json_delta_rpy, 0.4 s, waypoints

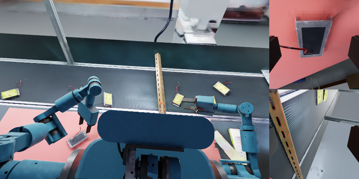R 521 -251 148, 29 90 -31, -2 33 94, 72. L 357 332 77, -42 24 -88, -68 -73 12, 71. Camera -63 23 953, 64 3 -77, 7 -100 2

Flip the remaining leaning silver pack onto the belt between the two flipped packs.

{"right": {"position": {"x": 2.9, "y": -3.8, "z": 3.0}, "rotation": {"roll": -0.3, "pitch": -0.6, "yaw": -0.5}}, "left": {"position": {"x": -15.8, "y": 9.5, "z": -17.5}, "rotation": {"roll": 1.0, "pitch": -3.9, "yaw": -1.1}}}
